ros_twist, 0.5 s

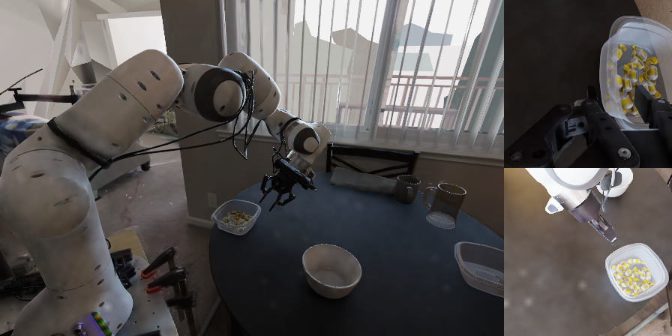R 566 134 103, -59 17 -79, -42 77 48, 41. Camera 75 -506 624, 50 76 -42, 83 -56 -1

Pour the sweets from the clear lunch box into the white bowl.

twist: {linear: {x: -0.072, y: 0.013, z: -0.091}, angular: {x: -0.01, y: 0.00, z: -0.01}}
gripper: {position: 0.042}
